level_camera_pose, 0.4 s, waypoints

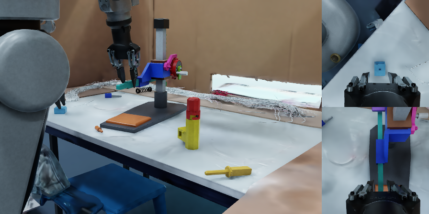R -91 165 956, 11 97 23, 90 0 -44, 32. L -311 240 1015, 26 97 0, 0 0 100, 46. Camera 272, 0 24 97, 100 -1 0
R477541489511597523590500456032 L422560504526597500500500600046

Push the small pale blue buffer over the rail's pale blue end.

R477543489511597522590500457000 L423564504526597500500500600002
